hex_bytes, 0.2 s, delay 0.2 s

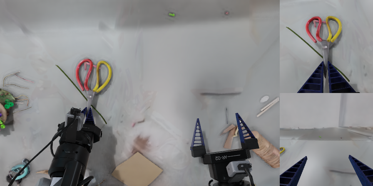R 223 588 -134, -13 27 95, 99 -1 14, 103. L -149 718 -131, 10 77 63, 99 0 -15, 12. Camera 762, 2 99 -11, 100 -2 0

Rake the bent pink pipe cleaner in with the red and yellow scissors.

8008008008008008000008AB9F98B78A68D7762FFF
